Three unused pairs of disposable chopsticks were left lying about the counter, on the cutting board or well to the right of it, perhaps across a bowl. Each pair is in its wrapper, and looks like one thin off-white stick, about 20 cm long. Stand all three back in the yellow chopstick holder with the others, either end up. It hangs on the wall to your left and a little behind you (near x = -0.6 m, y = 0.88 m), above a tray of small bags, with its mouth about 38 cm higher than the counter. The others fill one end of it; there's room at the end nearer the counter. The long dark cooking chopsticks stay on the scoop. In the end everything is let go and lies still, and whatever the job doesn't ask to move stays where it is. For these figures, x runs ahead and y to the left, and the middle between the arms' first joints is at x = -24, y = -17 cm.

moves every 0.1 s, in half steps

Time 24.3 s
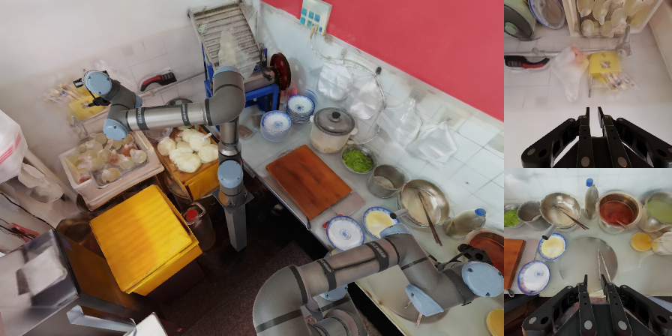C555 R657733299531592523561499421026 L324672489442543569422495438021

R517702400498500503490 L512492494
R519714432 L507494498
R519722454 L504496498
R520726477 L503498500
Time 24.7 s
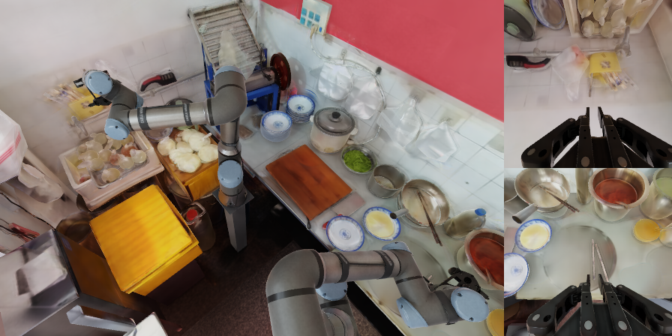C555 R661758290530593522561499421021 L325671489442543569422495438021

R519726494
R516710505
R514692511
R510652510
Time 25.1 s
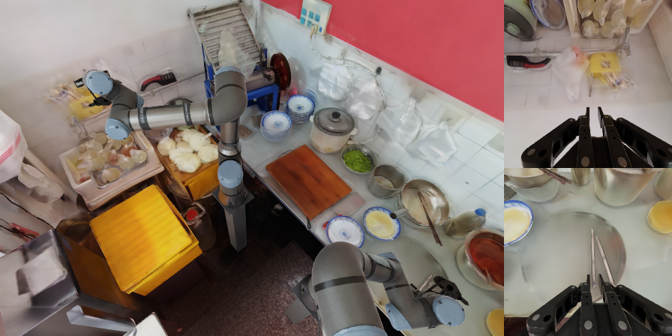C555 R663784290530593522561499421021 L325671489442543569422495438021

R508618509
R504576505
R502546504
R500524503
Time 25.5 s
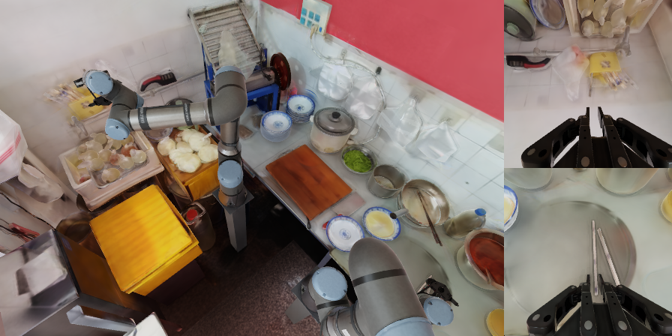C555 R664795291530593522561499421021 L325671489442543569422495438021

R499512502
R499506502
hold
hold
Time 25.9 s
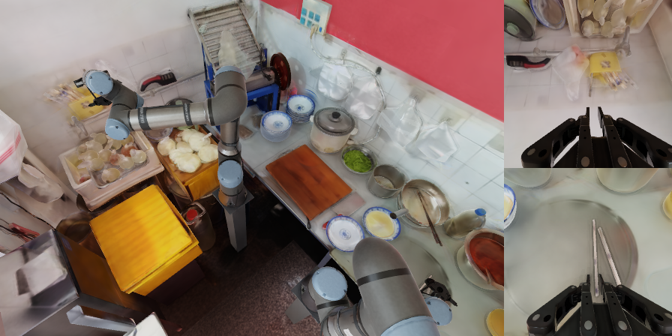C555 R664796291530593522561499421021 L325671489442543569422495438021

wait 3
R503500500
R504502498
R506502499
R508502499
R508502499
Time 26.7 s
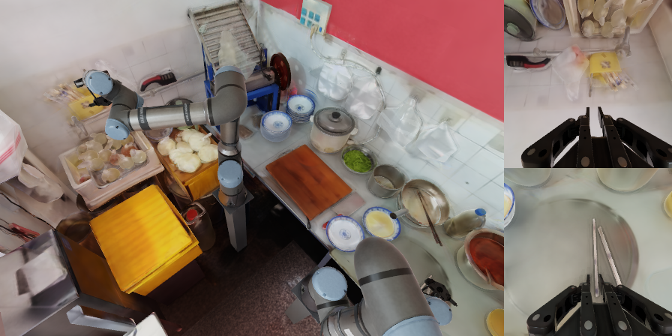C555 R664797291530593522561500421021 L325671489442543569422495438021

R508502499
R508502499
R508502499500498500500
R508502499
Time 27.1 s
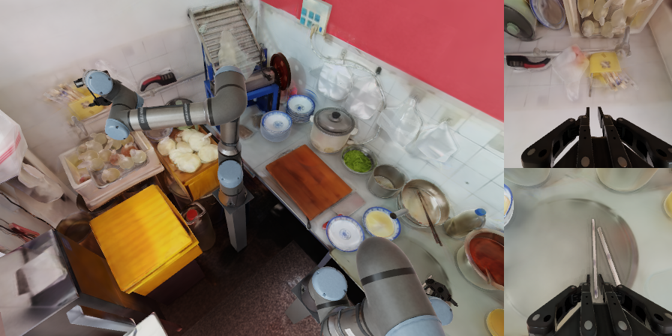C555 R665797291529593522561499421021 L325671489442543569422495438021

R510502500
R510502500
R510502500
R508502499
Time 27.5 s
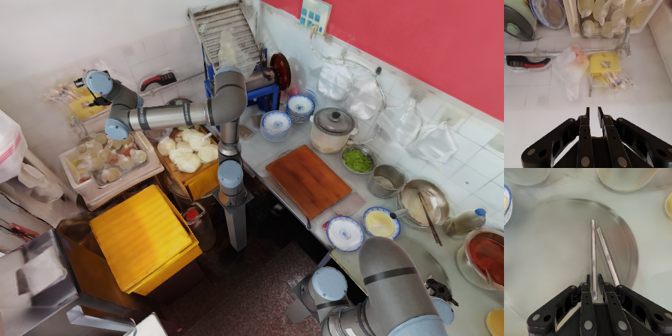C555 R666797291529593522562500421021 L325671489442543569422495438021

R507502500
R506502499
R504504501
R503504500
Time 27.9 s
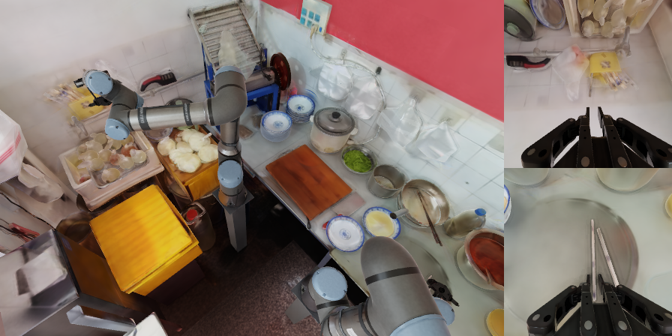C555 R666798291529593522562500421021 L325671489442543569422495438021

R503506500
R503506500
R503508500
R500506500
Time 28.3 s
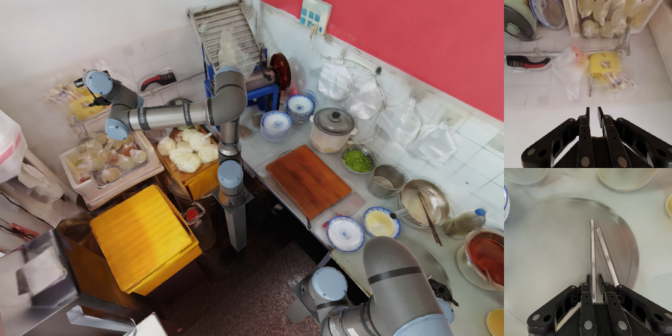C555 R667799291529593522562499421021 L325671489442543569422495438021

R500506500
R500506500
R500506500
R500506500
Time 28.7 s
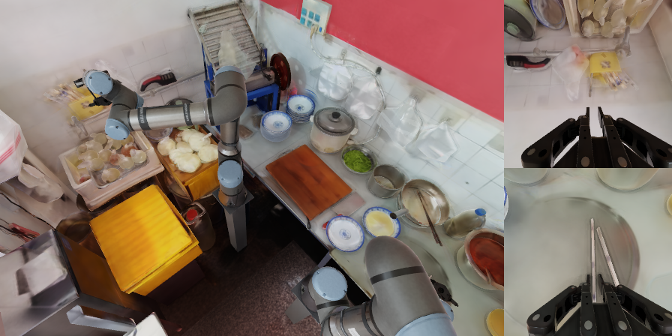C555 R667799291529593522562499421021 L325671489442543569422495438021

R500506500
R500506500
R500506500
R500506500
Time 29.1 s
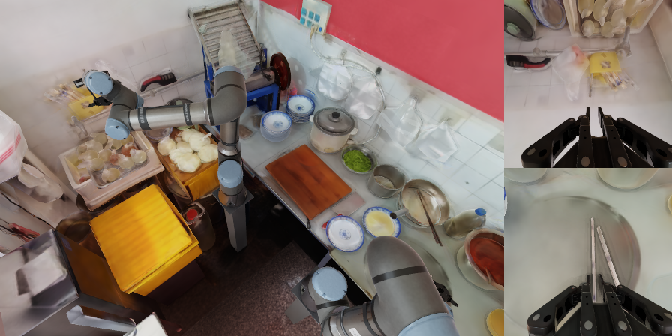C555 R667800291529593522562499421021 L325671489442543569422495438021

R500506500
R500506500
R500506500
R500506500
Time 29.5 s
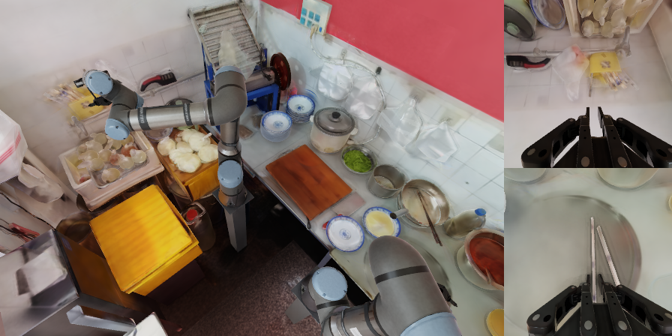C555 R667801291529593522562499421021 L325671489442543569422495438021

R500506500
R500506500
R498506499
R500500500
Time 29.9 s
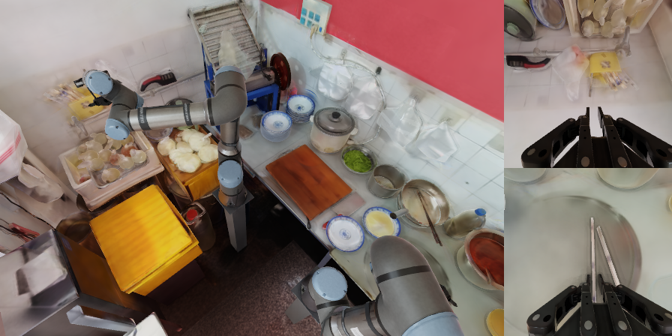C555 R667801291530593523562499421021 L325671489442543569422495438021

hold
R500498500
R502496501
R503494500
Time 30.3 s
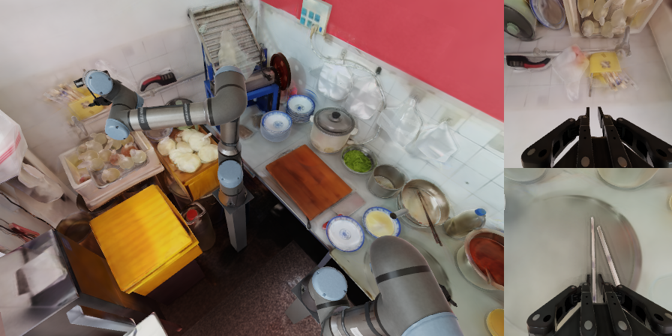C555 R667801291529593522562500421021 L325671489442543569422495438021

R503494500
R504496501501500498480
R503500500501500498480
R503500500501500498480
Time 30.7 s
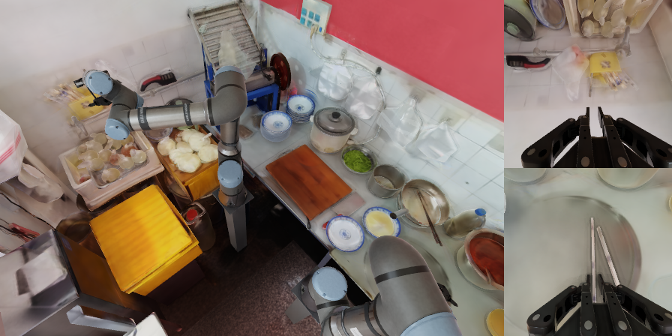C555 R667800291529593523562500421015 L325671489442543569422495438021

R503502500
R500488500500500500492
R500474500500500500492
R500456500500500500492
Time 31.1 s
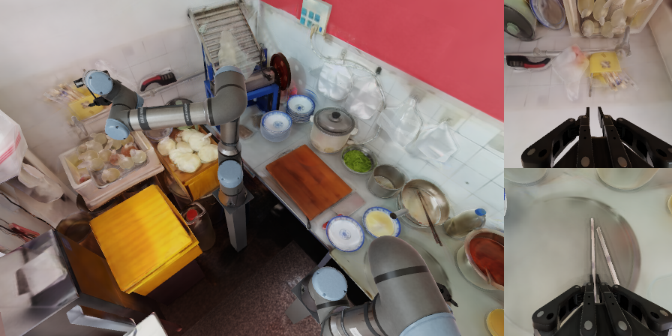C555 R667799291530593523562500421009 L325671489442543569422495438021

R500442500
R500450500
R500464500
R500478500
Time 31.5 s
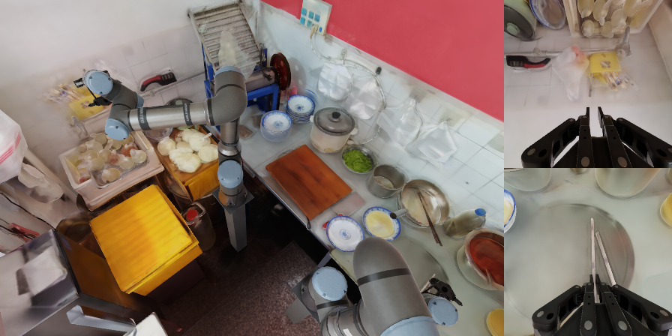C555 R667794291530593523562500421009 L325671489442543569422495438021

R500488500
R502494501
hold
hold
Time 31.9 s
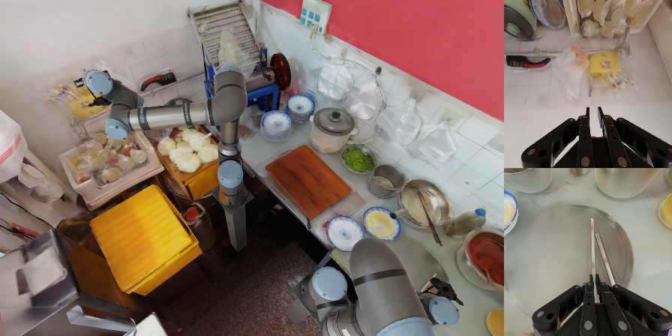C555 R667793291530593523562500421009 L325671489442543569422495438021

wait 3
R500486500 L516498502
R497470500 L531496506497500498500
R495428504500496500492 L573492512492502494500
R492390507500494500492 L610490520488502489500
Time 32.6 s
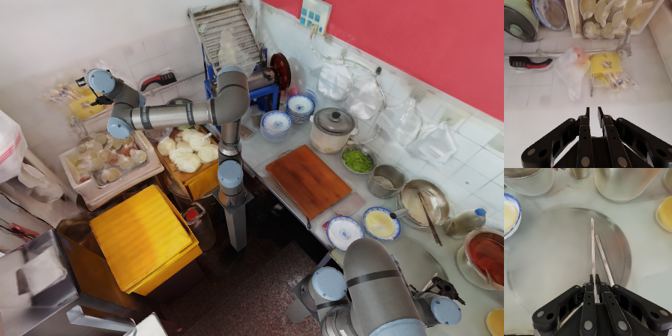C555 R667789291530593523562500421009 L329670489443544569422495438021

R490344513499490502492 L656484529484504485500
R488308516499488502492 L691480536480504483500
R480286530499484502492 L716478539477506480500
R475272544500482500492 L730478540476506479500
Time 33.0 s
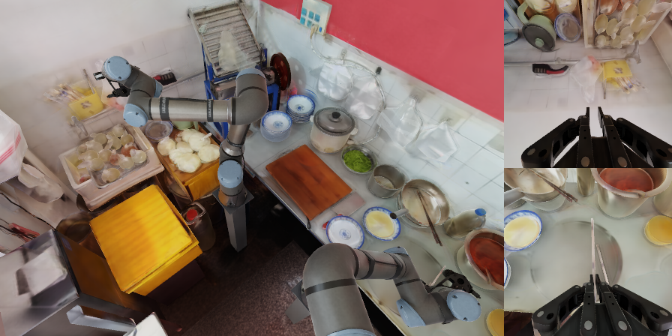C555 R667768293528593524566499424009 L350667493447553566420495440021

R466274569500476500492 L738478539474506478500
R456280592500470500492 L743480540474506478500
R448302623500464500492 L745480534472506477500
R438322649500458500492 L748484529472506477500
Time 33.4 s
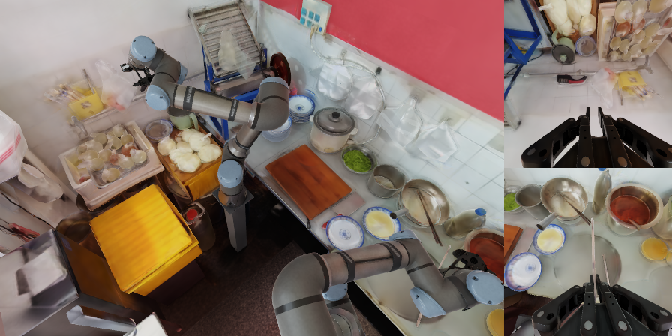C555 R663742304525593527574499433009 L378665499454565561418496442021

R432354674500452500492 L750490520471508476500
R427380693500448500492 L750494513469508474500
R422406707499446502492 L750500503470508473500
R418426716499446502492 L750506497469510472500
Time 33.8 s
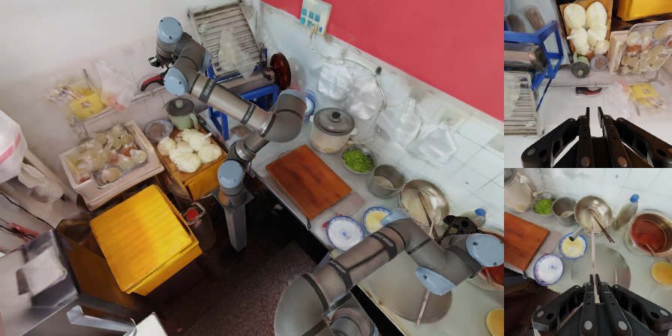C555 R655726326519593531586500449009 L408664501464576554416499445021

R408440719499446504492 L750512487467510470500
R401450718499446504492 L750518480466512469500
R389458717500446507492 L747524471466512469500
R380462713500446510492 L746530462464512468500
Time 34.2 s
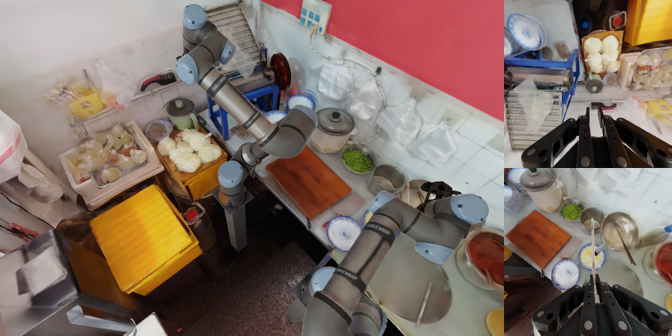C555 R643720353510593535595501470009 L438666500477587544414503449021

R369466707499446512492 L743536453464514468500
R360470703499448514492 L739540445464514465500
R349474694500450517492 L735548437462514464506
R340478690498450519492 L733554430462516464506
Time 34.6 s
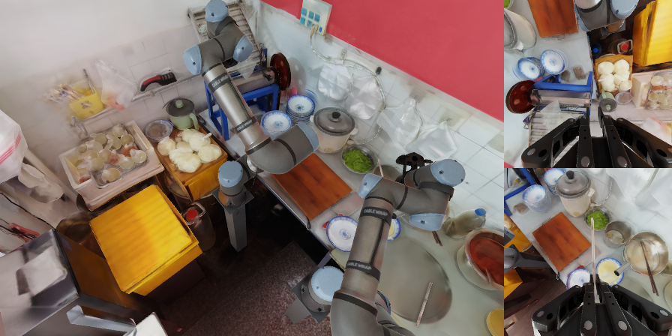C555 R628716378497594535599506492009 L467670494492595531412508454021

R331482681499452522492 L729560422460516463507
R325484676498454523492 L725566417460516463507
R317488667498456523492 L721570409460516463505
R312490664496456525492 L719576405462516461500
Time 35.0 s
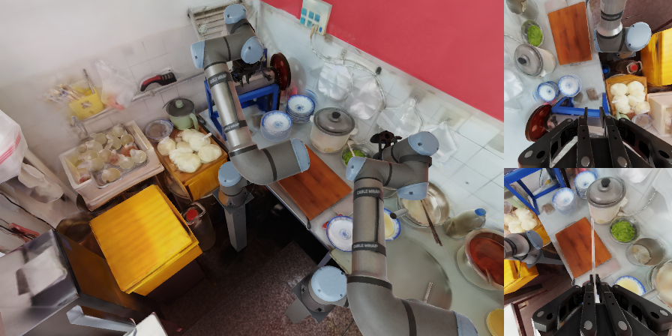C555 R607714399482593532598516511009 L495678485509598516411515458027

R308492659495458526492 L716580399460518460505
R305494656497458528492 L714582395460518460500
R316494645495462526492 L712582394460518460500
R329496634496464525492 L713582393460518460500
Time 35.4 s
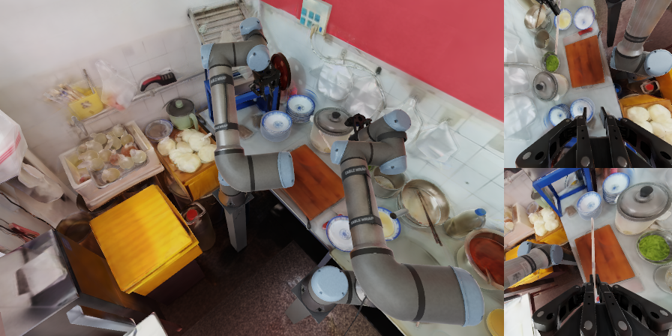C555 R585713418466590526593526527009 L521687473526596499411524461032

R362496607497470520492 L698576399463516462500
R393498582498478516492 L684572405464514465500
R429498554498484509492 L648558423470512473500
R458500533499490504492 L614546441477510478500
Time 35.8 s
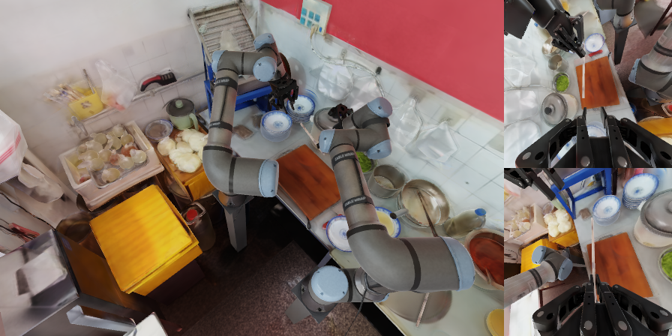C555 R571712428458588522587533536009 L541695463539591485413531463032

R478500519 L574530461485506486500
R488502509 L545518476492504491500
R495502504 L524510488495502496500
L512506494
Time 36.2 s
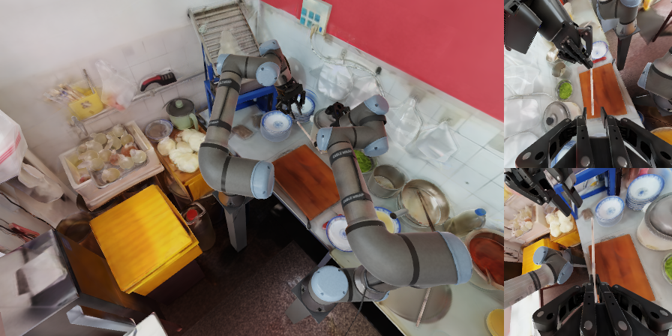C555 R569712430457588521586533538009 L549698458543588479413534463032

L507504498
L503502500
hold
hold
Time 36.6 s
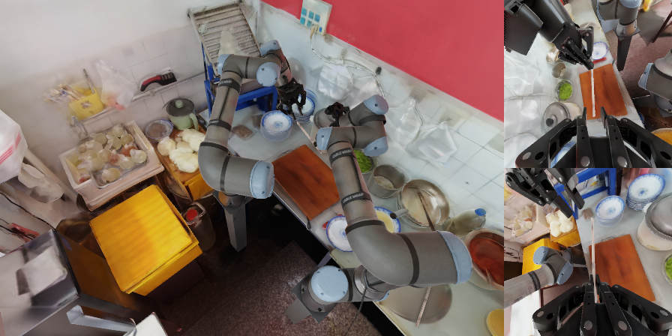C555 R568712431457588520586534538009 L550699458543588478413534463032

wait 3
L505512496
L510524493
L520548487500498500500
L528566479
L531574478
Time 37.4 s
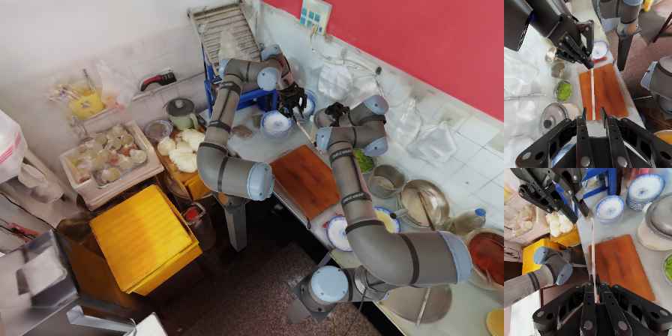C555 R568712431457588520586534538009 L552704457543587478413534463032

L532574477
L530566480
L528558483
L520542487501498498468
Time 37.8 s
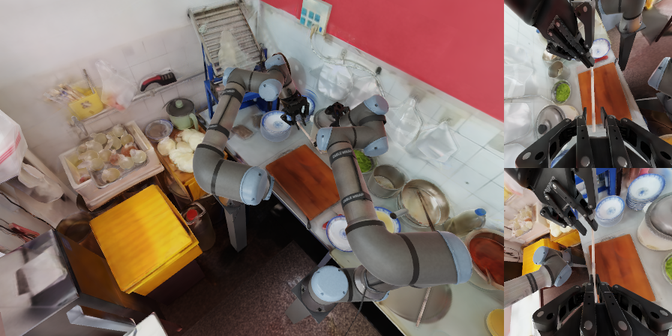C555 R568712430457588520586534538009 L556712455543587478414534462032

L514526491501498498468
L508514493501498498468
L504506495
L501502498500500500481
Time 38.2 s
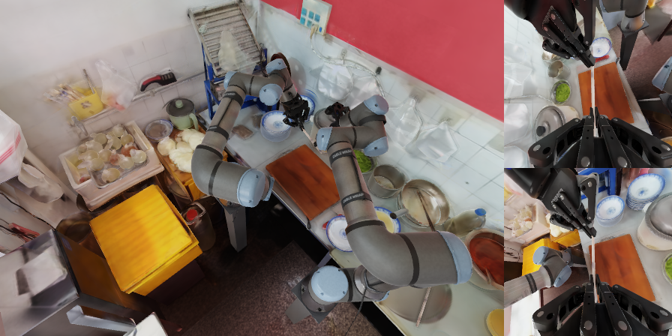C555 R569712430457588520586534538009 L557714454544587479414534462006

L501502498500500500494
L501500498500500500494
L501500498500500500494
hold
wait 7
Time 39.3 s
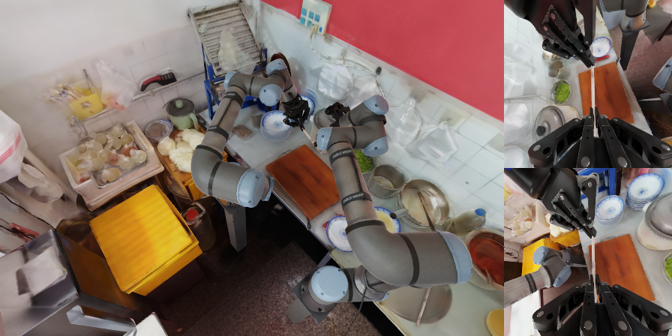C555 R569713430457588520586533538009 L557715454544587479414534462006

R499498502502500501527
R499498502502500501527
R499498502502500501527
R499498502502500501527
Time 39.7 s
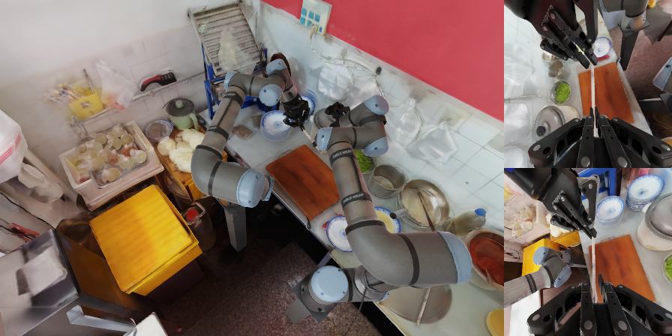C555 R569712431457588521586534538028 L557715454544587479414534462006

R500500500500500500515
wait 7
R507486498
R512474494
R537446478500502500500 L492498514
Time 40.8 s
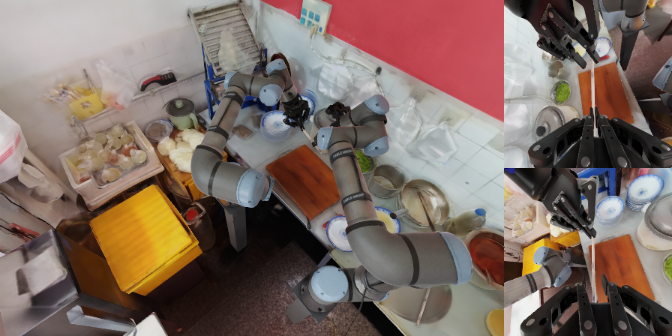C555 R569711430457588521586534538036 L557714454544587479414534462006

R556422462 L487496528
R591422426501508496500 L464486558500500503494
R619430392502512491500 L444476585502498504494
R639456362501518488500 L404456605509496512494
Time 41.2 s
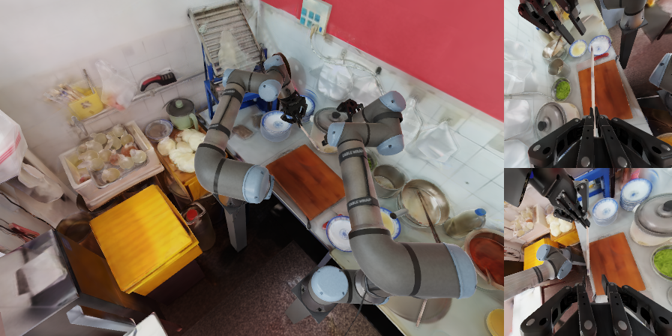C555 R579703423459588522588532535036 L553713460543588480414534462006

R651478343502522487500 L371440616516492519494
R656496329502524484500 L340424610524490525494
R659508325502524484500 L319412601529488532494
R659512322502524484500 L306406592531486536494
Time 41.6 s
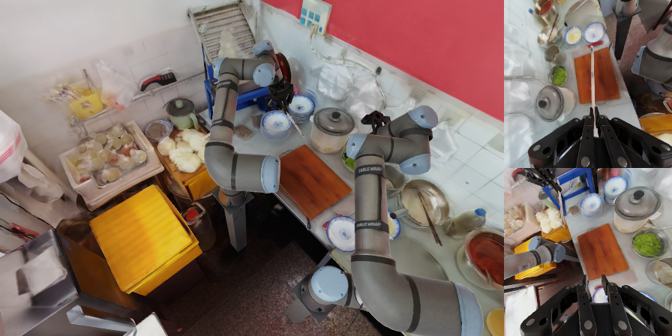C555 R598701403467590527593526527036 L536704473536593489412529461006

R659514322502524484500 L299400584534484538494
R659516319502526484500 L296398579534484538494
R659516319503526482500 L295398576536484539494
R659516319503526482500 L292398574536484539494
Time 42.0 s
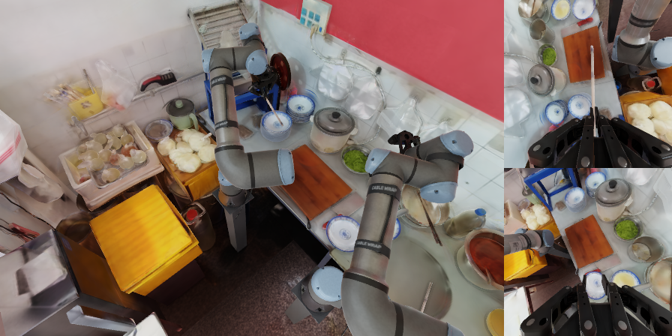C555 R617702382476592531597519517036 L512692484521598505411521459006

R659516319503526482500 L290400573536484539494
R659518319502526484500 L287402570534484538494
R657518318502526484500 L284406568534484538494
R652524314502526484500 L280410563532486537494
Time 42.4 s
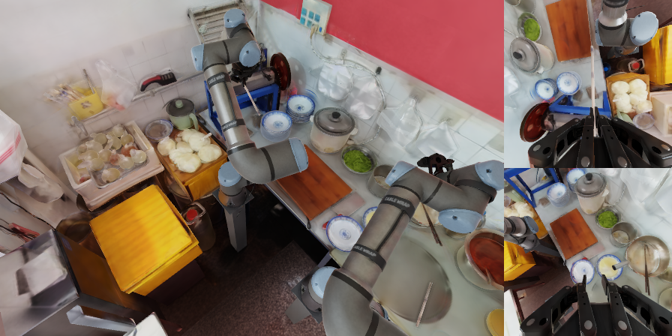C555 R637704361486593534599512507036 L487681493504598521411513456006

R647528310502528484500 L278414559532486537494
R637540305501532486500 L276420555532486537494
R629548302501534486500 L274424551534486535494
R614562298500538487500 L271428545532486534494
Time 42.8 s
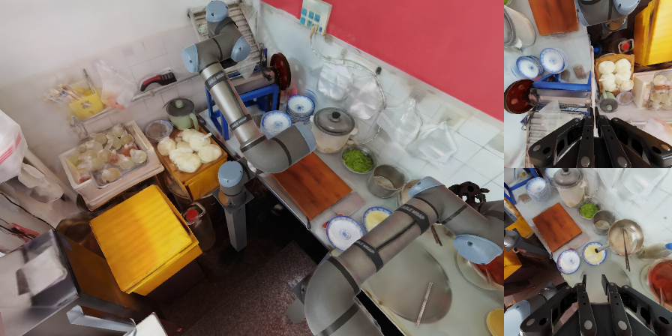C555 R654708338496593536600506494036 L460671500489593534412507452006

R602572294501540488500 L269432541533488532494
R582586291500544490494 L265438536532488531494
R566598289500546490494 L262444534530490530494
R543612292500548493491 L261452528528490529494
